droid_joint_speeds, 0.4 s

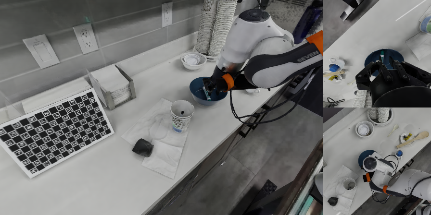R joints 26 4 -15 -136 -15 148 57, 534 88 86, 18 -12 -98, 53 85 0, 33. Camera 268 600 567, 52 -42 -74, -63 -78 0

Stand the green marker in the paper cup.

[0.01, 0.02, -0.01, -0.04, -0.13, 0.08, 0.13, 0.62]
